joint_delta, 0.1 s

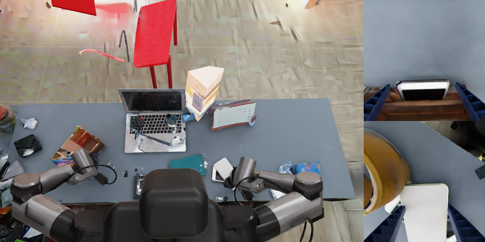R joints -40 -77 81 -114 136 -51 -52, 245 -304 20, 10 -3 -99, -50 86 -8, 67. L joints -46 72 -83 -97 -136 -53 -26, 321 422 20, 17 25 -95, -82 57 0, 100. Camera 0 -45 1351, 39 -1 -92, -3 -100 0

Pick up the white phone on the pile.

R498503501503493497496459 L499498500500501500500501
